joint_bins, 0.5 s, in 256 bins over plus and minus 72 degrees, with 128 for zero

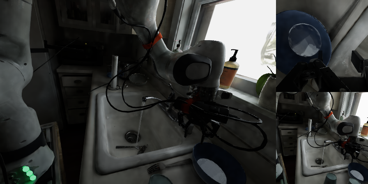R joints -11 16 -17 -121 -6 141 -37, 523 -297 114, 2 -17 -99, -25 95 -17, 55. Camera 122 -419 441, 56 71 -42, 81 -58 11

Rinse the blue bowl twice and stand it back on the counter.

128 128 128 128 128 128 128 161
